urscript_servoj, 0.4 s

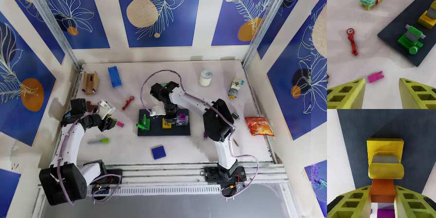R joints 45 117 99 -75 3 -45, 278 -50 88, 0 -7 -100, 100 -1 0, 24. L joints 11 62 43 -43 39 50, 260 249 144, 48 -54 -70, -75 -66 0, 41. Camera -169 -15 949, 51 1 -86, -2 -100 -2
servoj([0.7822, 2.0370, 1.7205, -1.3043, 0.0599, -0.7786]) # right
rq_move(190) # right
servoj([0.1936, 1.0751, 0.7466, -0.7462, 0.6749, 0.8808]) # left
rq_move(142) # left

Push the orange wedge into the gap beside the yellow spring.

servoj([0.7793, 2.0376, 1.6860, -1.2665, 0.0595, -0.7773]) # right
rq_move(255) # right
rq_move(140) # left
